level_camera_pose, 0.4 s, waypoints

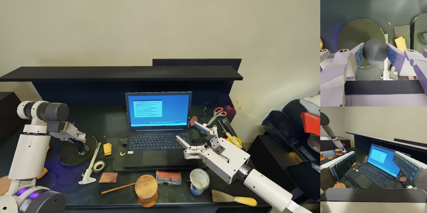R 89 350 318, -59 10 80, 79 -14 60, 76. L -409 566 446, 0 93 36, 100 -1 2, 42. Base. Camera 676, 0 61 79, 100 0 0
R522587329441510580579486560076 L398641362500593536600499502042 B500500500

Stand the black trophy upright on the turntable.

L397642362500593536600500502000
